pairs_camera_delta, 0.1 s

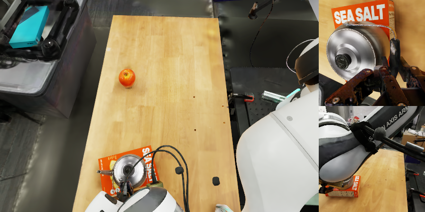R -89 273 624, -5 5 100, 13 99 -4, 18. Camera 809, 0 -45 -90

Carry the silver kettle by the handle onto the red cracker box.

position x=-2 y=+3 z=+0 rotation rx=+0.9 ry=-0.5 rz=-0.5 grip=-18
